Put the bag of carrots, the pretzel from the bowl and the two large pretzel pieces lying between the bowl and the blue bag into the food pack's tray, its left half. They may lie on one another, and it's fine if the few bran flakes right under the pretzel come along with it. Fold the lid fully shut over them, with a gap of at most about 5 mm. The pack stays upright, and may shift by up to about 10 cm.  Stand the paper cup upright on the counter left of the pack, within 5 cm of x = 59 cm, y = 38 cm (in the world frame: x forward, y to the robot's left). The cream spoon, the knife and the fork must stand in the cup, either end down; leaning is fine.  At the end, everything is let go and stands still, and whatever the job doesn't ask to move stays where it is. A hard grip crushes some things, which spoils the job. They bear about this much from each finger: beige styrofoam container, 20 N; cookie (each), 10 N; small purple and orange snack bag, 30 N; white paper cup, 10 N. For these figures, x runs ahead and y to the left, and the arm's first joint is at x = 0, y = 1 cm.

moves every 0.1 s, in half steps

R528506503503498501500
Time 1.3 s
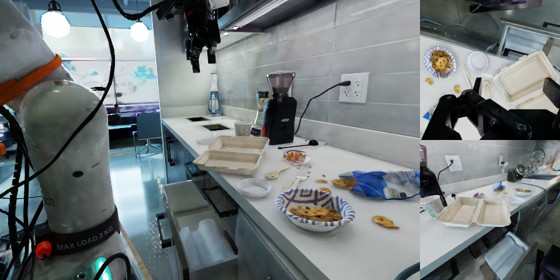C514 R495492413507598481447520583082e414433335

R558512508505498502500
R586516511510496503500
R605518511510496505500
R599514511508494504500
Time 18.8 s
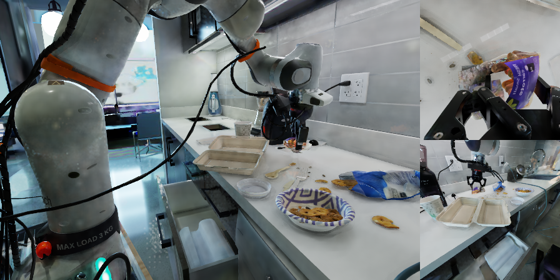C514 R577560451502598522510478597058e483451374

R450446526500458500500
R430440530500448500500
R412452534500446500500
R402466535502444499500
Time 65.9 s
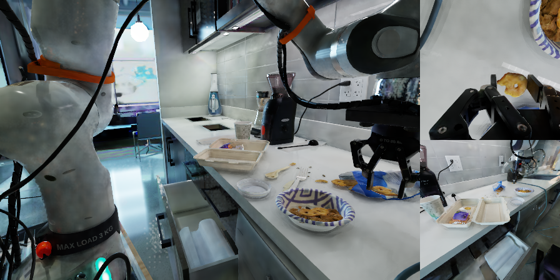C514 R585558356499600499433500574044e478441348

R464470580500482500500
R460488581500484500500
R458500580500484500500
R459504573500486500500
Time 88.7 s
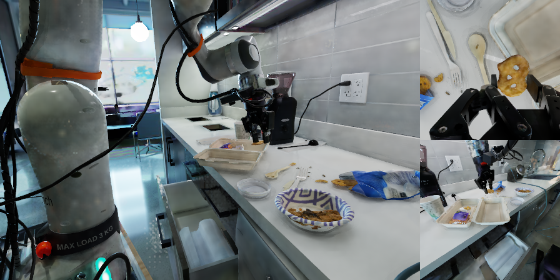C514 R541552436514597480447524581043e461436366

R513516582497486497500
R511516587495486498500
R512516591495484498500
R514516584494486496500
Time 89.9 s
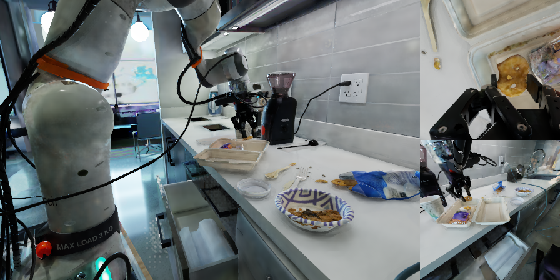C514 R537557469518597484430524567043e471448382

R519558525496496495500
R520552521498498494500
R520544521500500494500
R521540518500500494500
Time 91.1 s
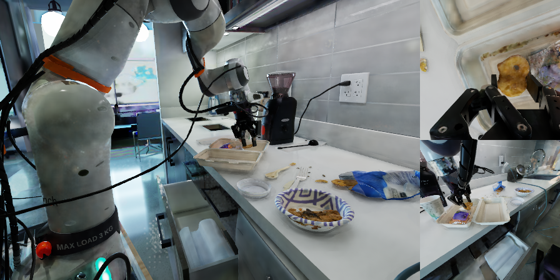C514 R537565471517597481429525565043e475452386

R520522514504502492500
R520522514504502492500
R517522511502500493500
R511516509
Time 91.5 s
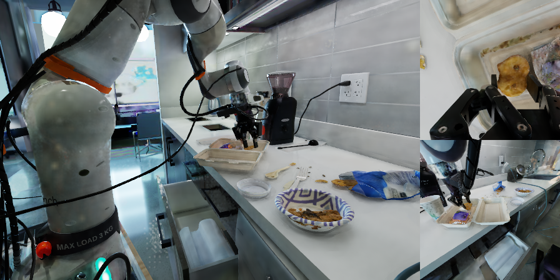C514 R539567472520596482430526566043e475453387

R506508504
hold
R500494500
R499494498
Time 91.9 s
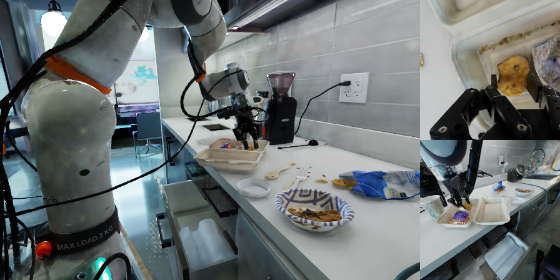C514 R540568473520596483430527566043e475454388

R499496496
R497498497
R496498495
R496498495
R496498495
R496498495
R496498495
R496498495
R496498495
R496498495
R496498495
R496498495
R497498497
R499496496
R499496498
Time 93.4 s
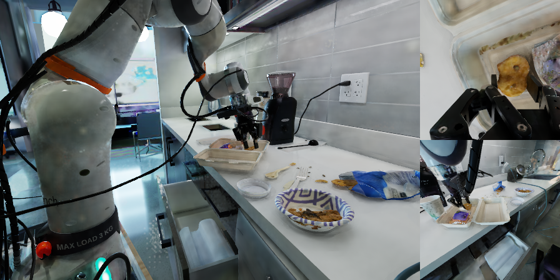C514 R540568473521596483430527566042e475454388

hold
hold
hold
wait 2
R499500498501500502508
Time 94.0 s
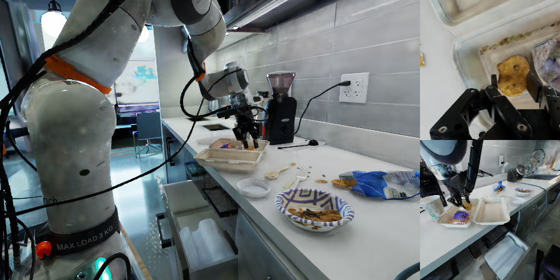C514 R540568473521596483430527566043e475454387

R499500498501500502508
R495474504501500502506
R490446508
R487420511508508506500
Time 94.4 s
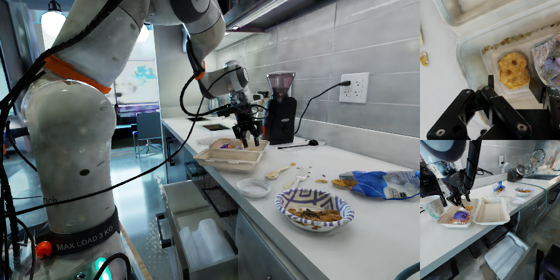C514 R539565473521596483430527566050e474452386

R484404514519514513500
R484406508529522518500
R485414494534526520500
R478434474539528523532
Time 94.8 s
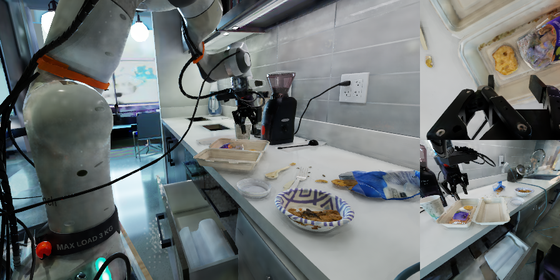C514 R537551474512599493436513576052e471446380

R467452460541530522532
R457468447544530519530
R449478437544530517520
R444482428544530517512
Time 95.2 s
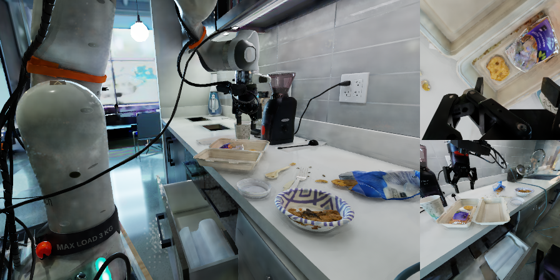C514 R532546467500599512449489585080e464439370

R442482423543532515500
R445480419542532513500
R447478419541534514500
R449478418540534512500
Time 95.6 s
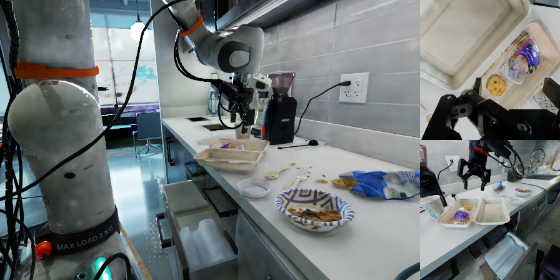C514 R522544457491594533465466587082e452432360

R453476417540534512500
R457480417539536510500
R461484418539536510500
R463496424538538506500
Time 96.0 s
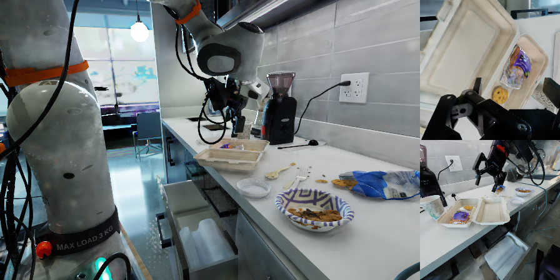C514 R514542446489584553484446582082e438430352

R465506428537538504500
R465522434535542498500
R468532437530542496500
R479526452521532493500
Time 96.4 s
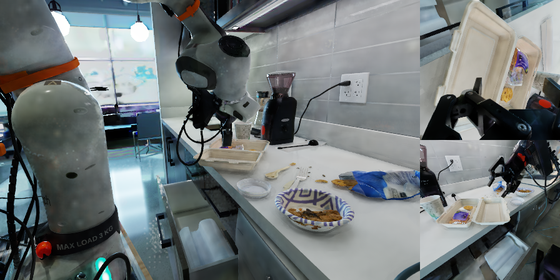C514 R508546437498572569500431572082e430429346

R484526459514528493500
R493520468514526493500
R497520473513524494500
R500520475511522494500
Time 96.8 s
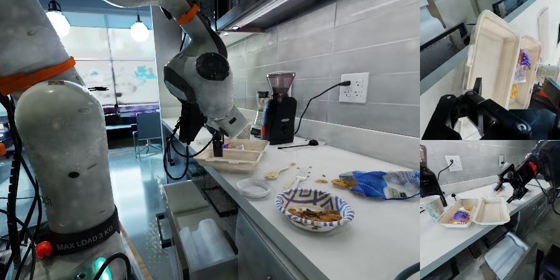C514 R504550433506566575507425565082e427430343

R505514477507518496500
R506510481505516496500
R507508485503514497500
R506508485505512496500
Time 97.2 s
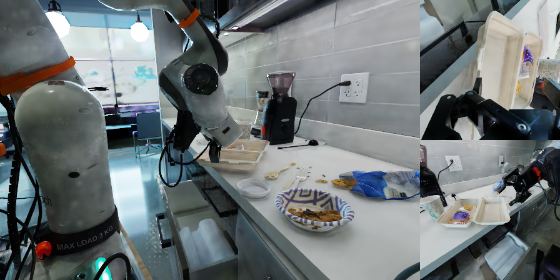C514 R504553431511563577511422562082e427430343

R504508486505512496500
R502508487505512496500
R503504490503510497500
R505500496503506497500
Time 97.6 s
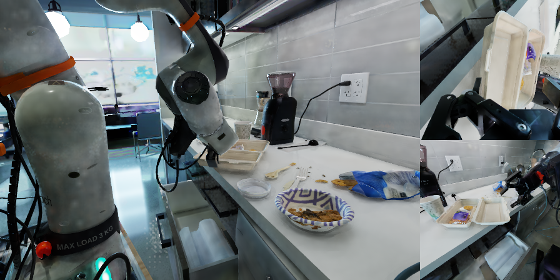C514 R503555429515561578513421560082e427430343

R506494500
R507492502
R507492502
R507492502
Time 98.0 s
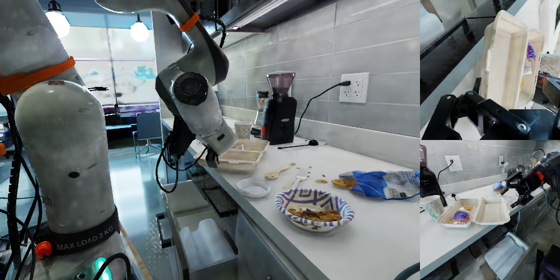C514 R503555429516561578512421559082e427430343

R507494502
R504496501
hold
hold
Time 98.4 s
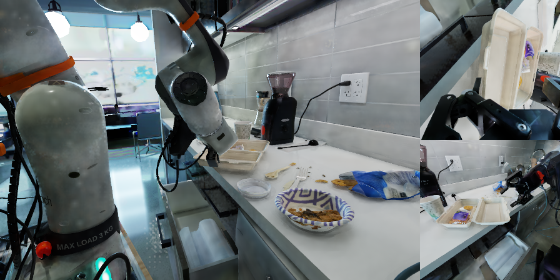C514 R504554429517560578513420559082e426430343

hold
hold
R501506504
R502512506
R503516508
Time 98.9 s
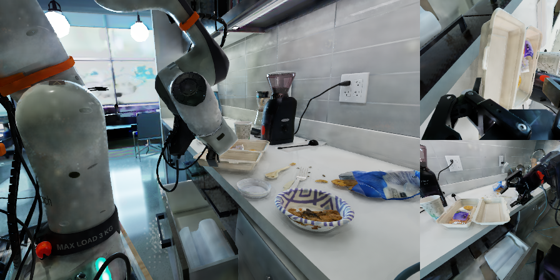C514 R504554429518559578512420558082e426430343

R503522508
R501528510
R502528512
R503530516
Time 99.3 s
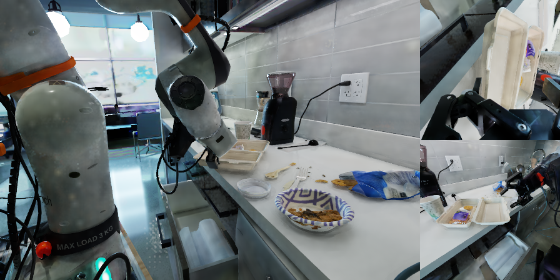C514 R504556429519559578512420558082e428430343

R505530520
R505528521
R506528523
R506530523
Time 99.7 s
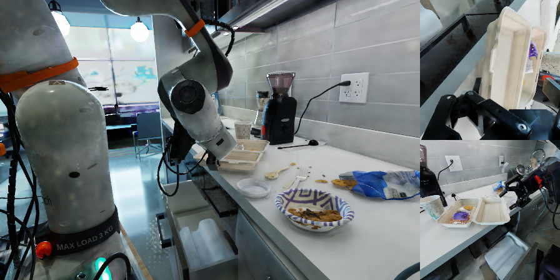C514 R504558430519559578512420558082e431429345

R506528523
R506528523
R506528523
R508528523
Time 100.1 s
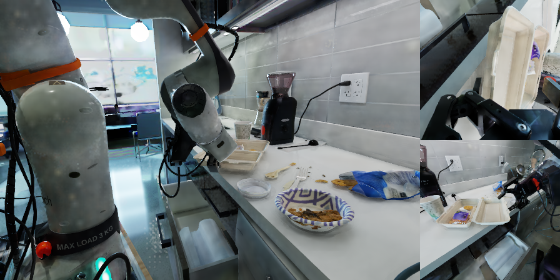C514 R504560432518560578512420558082e434429348

R508528523
R508528525
R508528525
R506528525
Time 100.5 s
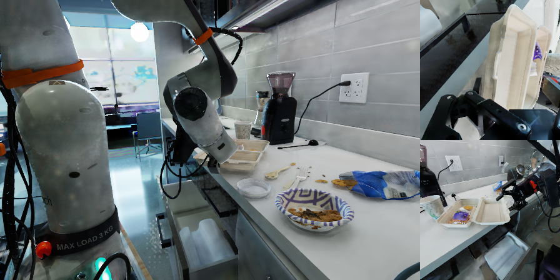C514 R505562433518560578512420558082e437429350

R506528525
R506526523
R506526519
R505524515
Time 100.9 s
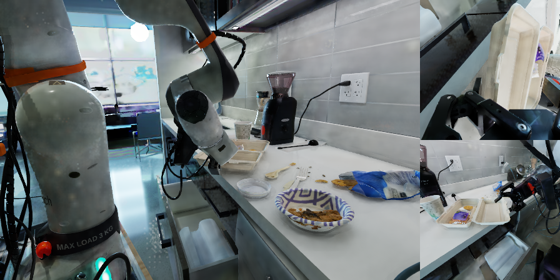C514 R505563435518560578512420559082e440430352

R505524513
R504524511
R506524511
R506524511
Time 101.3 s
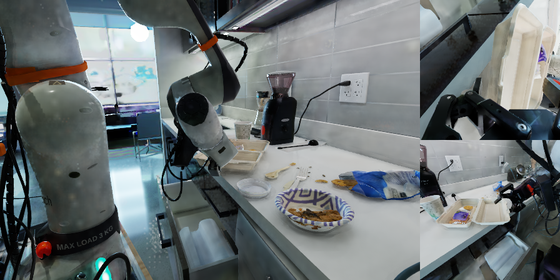C514 R505565435518560578512420559082e442430353

R506524511
R508524510
R507524508
R507524508
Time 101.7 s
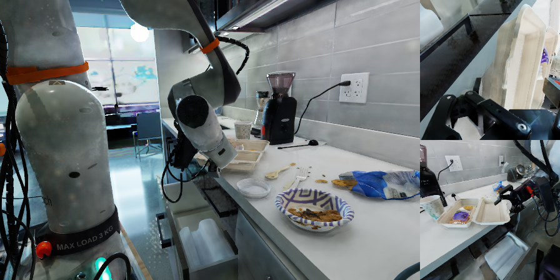C514 R504566436518560578512420559082e443430354

R509520508
R509518508
R509516508
R508516506
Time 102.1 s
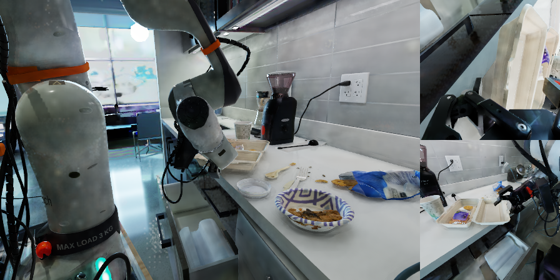C514 R505567436518560578512420559082e444430354

R508516506
R500500500500500500500
R500500500
hold
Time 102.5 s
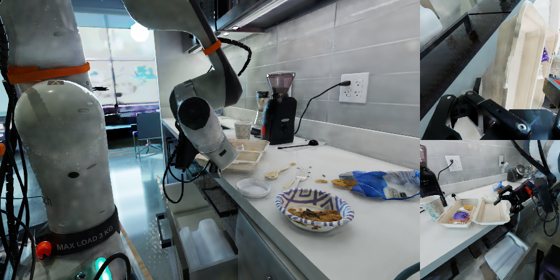C514 R505567436518560578512420558082e444430354

hold
R500500506
R503500514
R505500521
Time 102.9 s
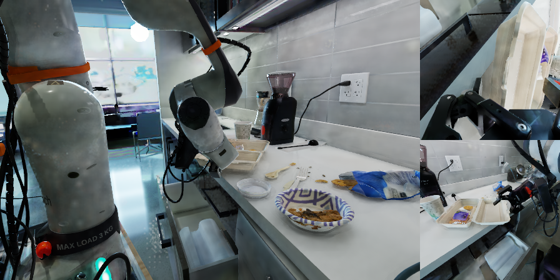C514 R505566437518559578511420558082e444430355

R508502525499500503500
R509504527
R511506526
R508508518495502504500
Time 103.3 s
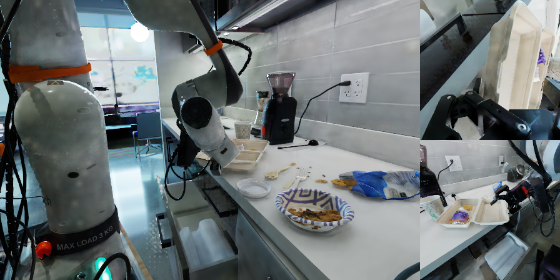C514 R506566440517558579511419557082e446431356

R506508511495502504500
R504494507495502504500
R503480503495504504500
R503466503494504502500
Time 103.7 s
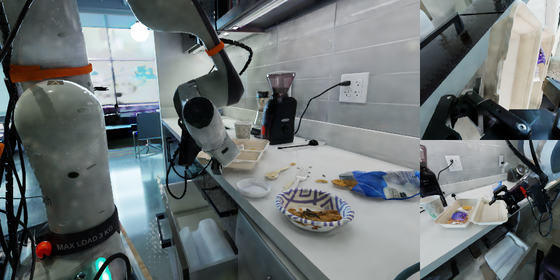C514 R507566442517559579512419557082e446431356

R501452502494502502500
R498442501
R496434499
R493432498
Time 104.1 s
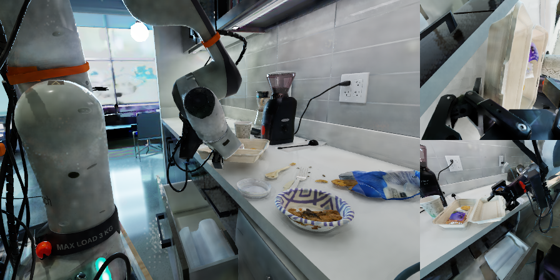C514 R508560443517559579512419558082e442430354

R492434496
R490450495
R489466491
R488482489
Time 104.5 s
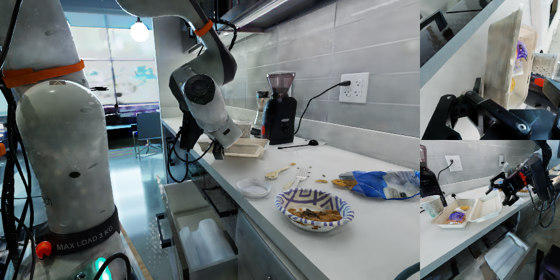C514 R508553444518558579512419557082e437429351

R485492488495500504500
R485496488495500504500
R487496487495500504500
R488494489
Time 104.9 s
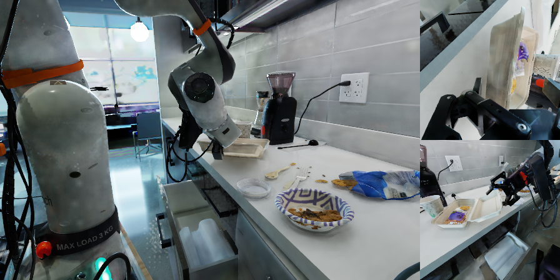C514 R507554443517560578512420559082e436429350

R493492492
R496494495
R499496496
hold
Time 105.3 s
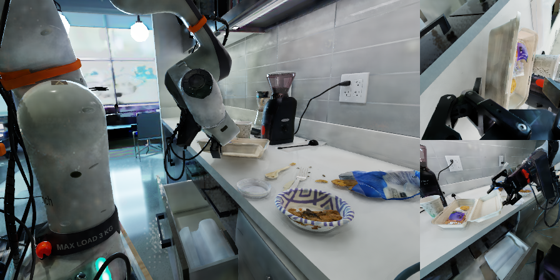C514 R506552442517560578513420559082e434429349

hold
R503504501
R503504503
R503504503
R503504503
R503504503
R503504503
R503504503
R501504504
R501502504
R501502504
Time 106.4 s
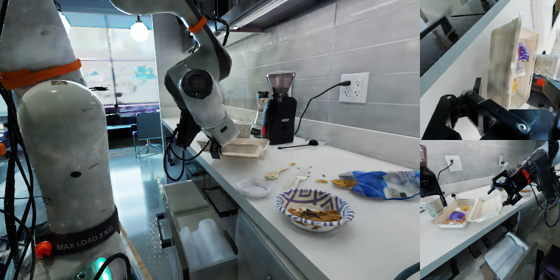C514 R506553442517561578514421559082e434429349

R501500504
R504498505
R504498505
R503498503
hold
